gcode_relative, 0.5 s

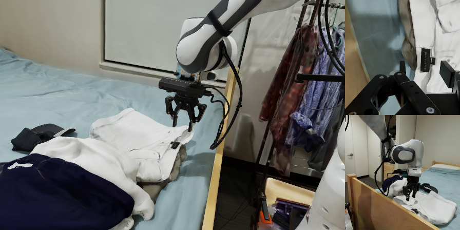R 445 -187 156, -1 0 -100, 100 3 -1, 53. Camera 195 526 522, 35 -85 -40, -90 -42 11

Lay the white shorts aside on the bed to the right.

G91 G1 X2.2 Y1.4 Z-79.5 A-0.2 B-0.1 C0.6 S52.5
